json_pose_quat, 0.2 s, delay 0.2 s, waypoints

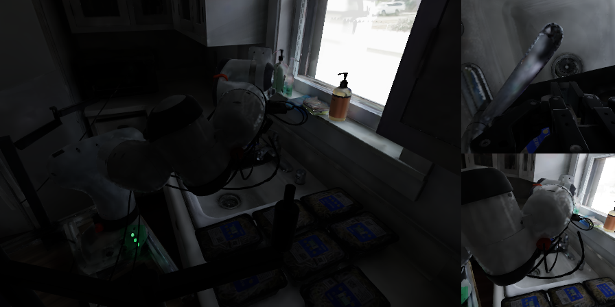R 536 -57 189, -2 -2 -100, -87 49 1, 16. Camera -92 -675 673, 54 66 -53, 78 -63 0
{"arm": {"position": [0.536, -0.057, 0.189], "rotation": [0.014, 0.506, -0.862, 0.003], "gripper": 0.016}}

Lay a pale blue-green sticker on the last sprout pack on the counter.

{"arm": {"position": [0.545, -0.109, 0.204], "rotation": [0.003, 0.501, -0.865, -0.003], "gripper": 0.000}}
